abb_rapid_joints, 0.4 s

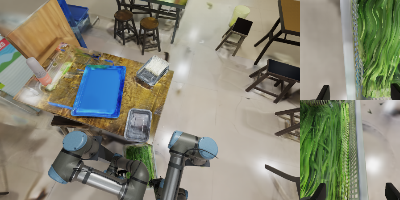R joints 76 -191 -102 -9 76 160, -159 -126 158, 57 10 -81, 17 -99 0, 87. L joints -197 -199 -110 38 89 -116, -206 167 159, 1 0 -100, 16 -99 0, 87. Camera -162 -49 1755, 47 1 -88, 5 -100 1
T_ROB_R: MoveAbsJ [75.8,-190.8,-101.9,-9.0,75.8,159.5], vmax, fine, tool0;
T_ROB_R: g_MoveTo 87.4;
T_ROB_L: MoveAbsJ [-196.5,-198.8,-109.8,38.1,88.8,-116.3], vmax, fine, tool0;
T_ROB_L: g_MoveTo 87.3;

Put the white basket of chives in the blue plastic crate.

T_ROB_R: MoveAbsJ [75.7,-192.5,-99.8,-9.5,75.8,159.4], vmax, fine, tool0;
T_ROB_L: MoveAbsJ [-196.6,-200.1,-107.4,37.2,88.7,-116.5], vmax, fine, tool0;
